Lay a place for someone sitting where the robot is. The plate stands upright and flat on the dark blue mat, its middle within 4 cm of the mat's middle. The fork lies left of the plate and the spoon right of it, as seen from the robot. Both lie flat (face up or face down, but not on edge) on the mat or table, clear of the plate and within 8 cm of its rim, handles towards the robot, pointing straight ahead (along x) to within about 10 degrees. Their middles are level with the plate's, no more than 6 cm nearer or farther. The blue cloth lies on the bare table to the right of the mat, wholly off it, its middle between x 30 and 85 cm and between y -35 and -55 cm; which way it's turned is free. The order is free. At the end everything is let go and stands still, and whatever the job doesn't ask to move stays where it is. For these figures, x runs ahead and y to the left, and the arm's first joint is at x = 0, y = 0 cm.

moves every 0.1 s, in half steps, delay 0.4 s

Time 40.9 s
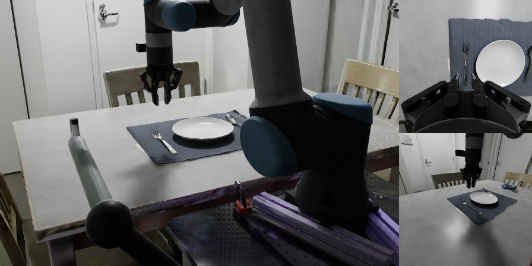C521 R472597559500600500590500544026

hold
hold
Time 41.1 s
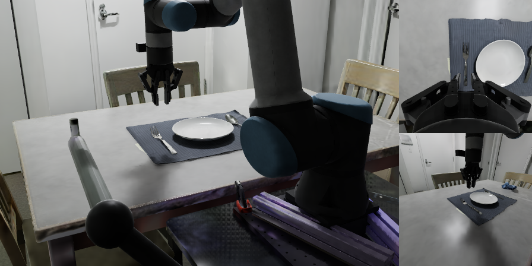C521 R472597559500600500590500544026

hold
hold
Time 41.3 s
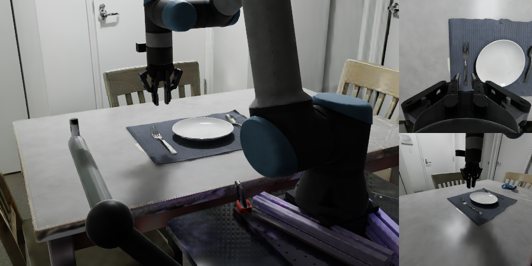C521 R472597559500600500590500544026

hold
hold
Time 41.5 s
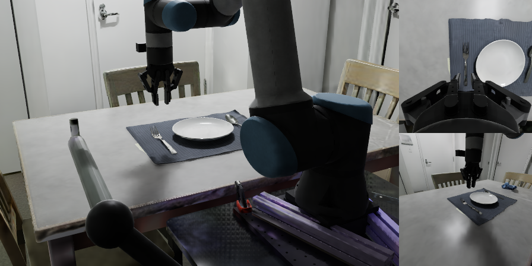C521 R472597559500600500590500544026

done
